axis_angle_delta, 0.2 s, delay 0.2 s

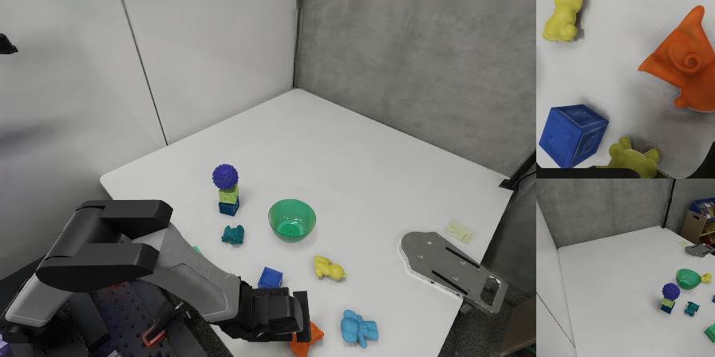R 342 -229 41, 53 8 -85, -60 -68 -43, 55. Camera 168 -418 741, 52 50 -69, 70 -71 1

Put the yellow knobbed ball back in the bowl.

position: 0.5 -0.5 5.7; rotation: -0.70 -0.72 0.00 2.4; gripper: 5.0
